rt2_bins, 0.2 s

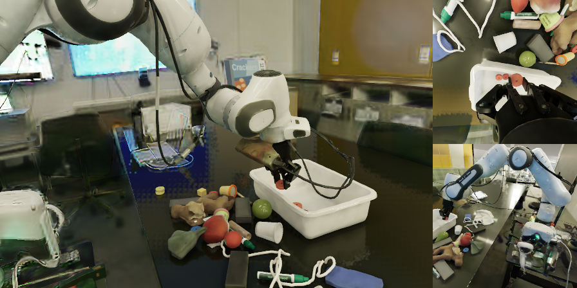R 736 219 152, 25 17 -95, -22 97 12, 34. Camera 268 -431 528, 36 89 -30, 92 -39 -7

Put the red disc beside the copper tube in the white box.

0 146 126 119 141 124 107 254
